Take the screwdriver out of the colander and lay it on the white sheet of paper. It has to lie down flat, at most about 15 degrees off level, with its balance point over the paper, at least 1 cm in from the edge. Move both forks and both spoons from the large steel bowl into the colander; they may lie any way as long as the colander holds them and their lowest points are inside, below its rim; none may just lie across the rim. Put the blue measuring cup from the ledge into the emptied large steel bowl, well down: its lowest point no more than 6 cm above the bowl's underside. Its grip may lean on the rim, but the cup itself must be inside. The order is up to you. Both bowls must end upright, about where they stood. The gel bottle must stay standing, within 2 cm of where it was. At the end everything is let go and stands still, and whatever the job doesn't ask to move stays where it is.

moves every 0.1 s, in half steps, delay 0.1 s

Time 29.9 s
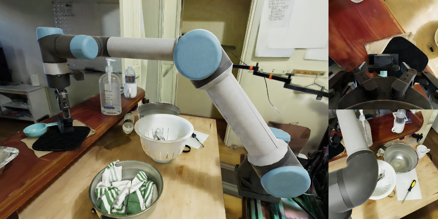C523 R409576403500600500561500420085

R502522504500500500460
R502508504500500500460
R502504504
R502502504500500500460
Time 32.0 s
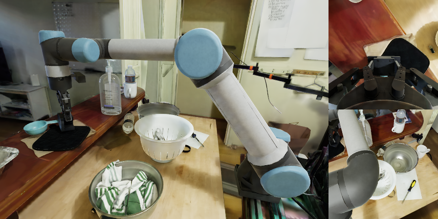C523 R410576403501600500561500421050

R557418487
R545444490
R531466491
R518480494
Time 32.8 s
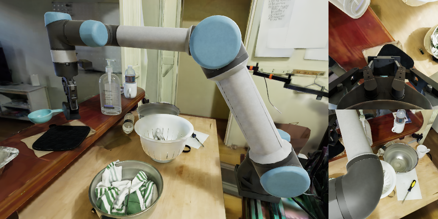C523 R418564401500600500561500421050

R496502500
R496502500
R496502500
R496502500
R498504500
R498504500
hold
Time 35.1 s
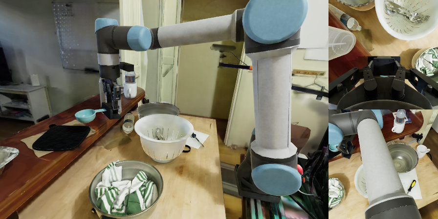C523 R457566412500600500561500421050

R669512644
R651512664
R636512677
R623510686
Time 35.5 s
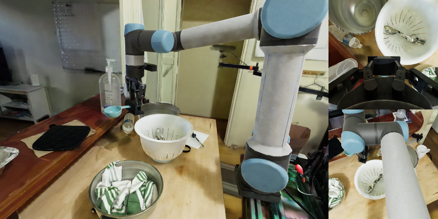C523 R477567428500600500561500421050

R613510693
R608510697
R606510700
R604526698
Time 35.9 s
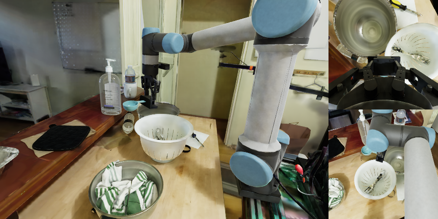C523 R490568451500600500561500421050

R599540696
R590580677
R580614658
R560652617
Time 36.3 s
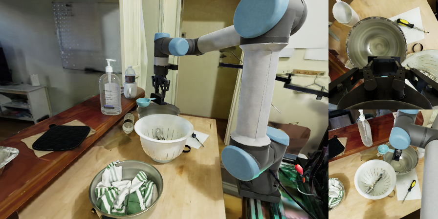C523 R502573474500600500561500421050

R543682583
R528686548
R518684525
R511654509
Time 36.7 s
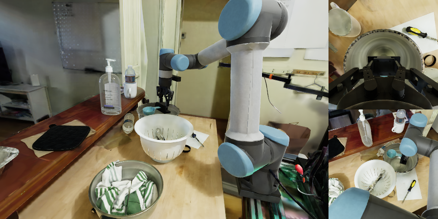C523 R507592486500600501561501421050

R508626501
R506596497
R506576497
R506564497
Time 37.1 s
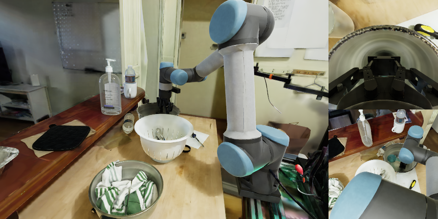C523 R508608487500600501561501421050

R504556498
R504542498
R504528498
R504518498
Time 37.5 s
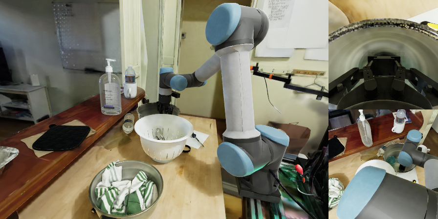C523 R508615487500600501561501421050

R504510496
R504508496
R504506496
R504504496
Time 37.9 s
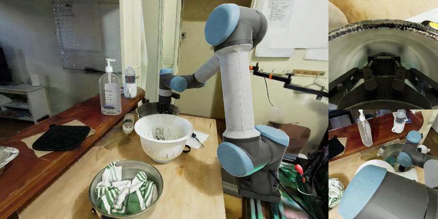C523 R508616487500600501561501421050

R504504498
hold
hold
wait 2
R500500500498500500525
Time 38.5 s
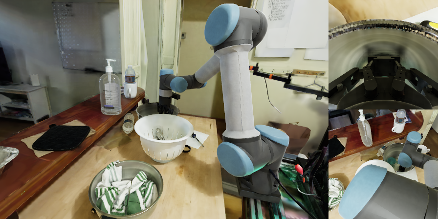C523 R508617487500600500561500421050

R500498500500500500525
R500498500500500500525
R498498500500500500525
R498498500500500500525
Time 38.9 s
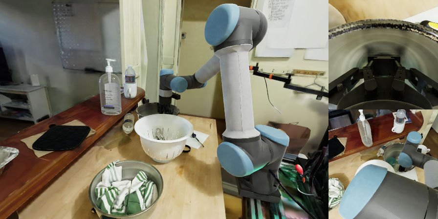C523 R509617487500600500561500421057

R498498500500500500511
hold
R498498502
R498498502
R498498502
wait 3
R500474502
R500448500
R500398500
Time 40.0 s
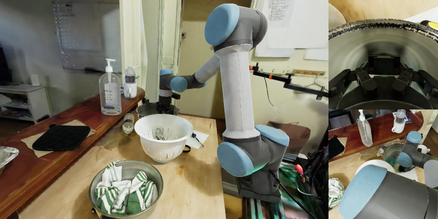C523 R508616487500600500561500421075

R500352500
R500316500
R500292500
R502296500
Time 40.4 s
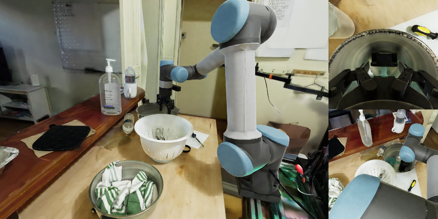C523 R508601487500600500561499421075

R502304498
R502340498
R504372498
R502414498
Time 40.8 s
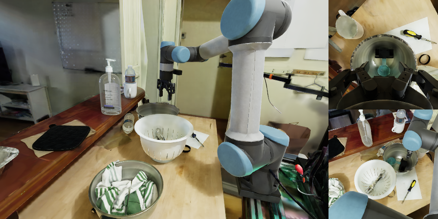C523 R508579487500600500561500421075

R502446498
R502468498
R502482500
R502490500
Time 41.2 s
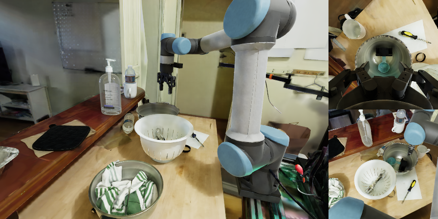C523 R508571487500600500561500421075

R502494500
hold
hold
hold
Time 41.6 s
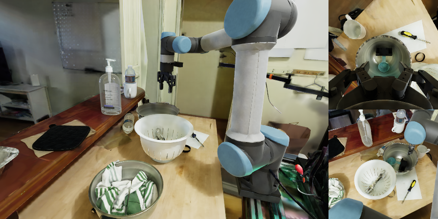C523 R508570487500600500561500421075

hold
hold
hold
hold
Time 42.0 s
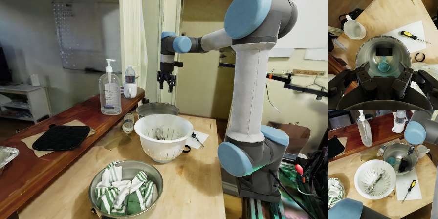C523 R508570487500600500561500421075

hold
hold
hold
hold
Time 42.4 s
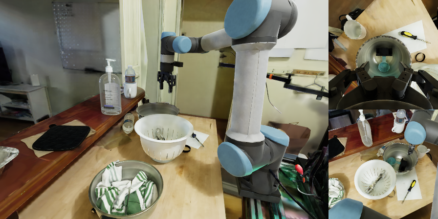C523 R508570487500600500561500421075

hold
hold
hold
hold
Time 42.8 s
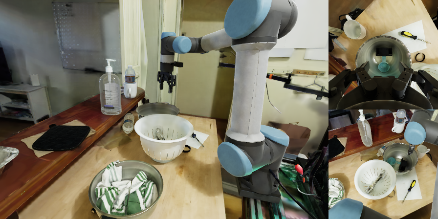C523 R508570487500600500561500421075

done
